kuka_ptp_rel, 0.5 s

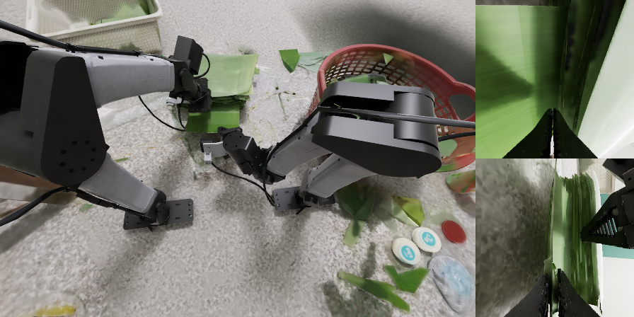R joints 62 95 16 53 35 -64, 247 21 76, 86 38 -35, 39 -2 92, 9. L joints -23 95 59 -25 6 -106, 357 58 89, 40 -29 -87, 89 -8 44, 4. Camera -64 24 561, 38 -9 -92, -12 -99 5

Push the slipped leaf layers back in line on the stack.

R: PTP_REL {A1 0.18, A2 1.76, A3 -0.39, A4 2.07, A5 0.02, A6 -0.51}
R: GRIP(0.0)
L: PTP_REL {A1 -1.45, A2 -2.58, A3 -6.21, A4 8.91, A5 -2.46, A6 18.57}
L: GRIP(0.0)
